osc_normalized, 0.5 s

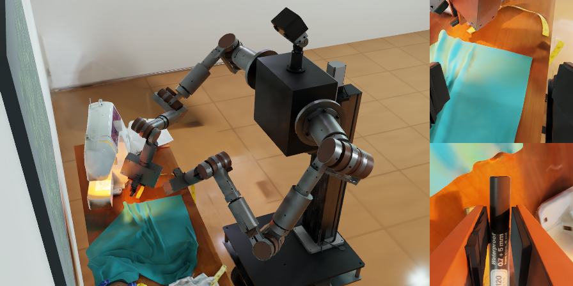R 689 -111 54, 31 -19 -93, 78 -52 36, 14. L 563 56 161, 14 -70 -70, -98 -21 1, 72. Base. Camera 933 1397 1297, -30 -77 -56, -93 36 0

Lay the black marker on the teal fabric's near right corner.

[-0.155, 0.042, 0.071, 0.117, 0.001, -0.540, 1.00, 0.000, 0.000, 0.000, 0.000, 0.000, 0.000, -0.82, 0.000, 0.000, 0.000]
